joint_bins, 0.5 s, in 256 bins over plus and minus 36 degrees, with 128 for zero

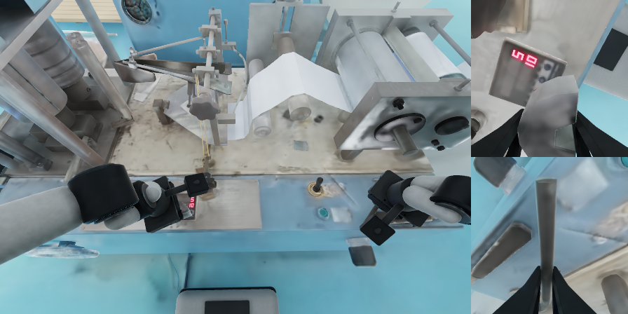R joints -52 76 -66 -98 -39 -18 -52, 402 -391 88, 15 -17 -97, 74 67 0, 10. L joints -52 44 -68 -110 31 67 -26, 396 107 69, 5 -12 -99, -93 -38 0, 42. Camera 263 -38 561, 50 -1 -87, -2 -100 0

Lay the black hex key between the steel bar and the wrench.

144 112 148 172 156 157 115 0 109 37 100 189 79 108 76 0
